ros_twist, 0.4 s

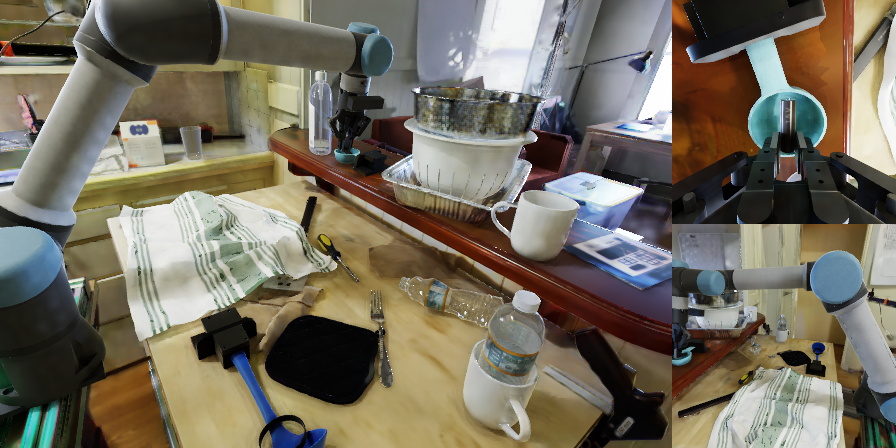R 740 205 210, 3 21 -98, -99 15 0, 13. Camera 117 -603 472, 53 71 -45, 81 -58 4

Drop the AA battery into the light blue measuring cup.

twist: {linear: {x: -0.001, y: 0.000, z: -0.001}, angular: {x: 0.00, y: 0.00, z: 0.00}}
gripper: {position: 0.026}
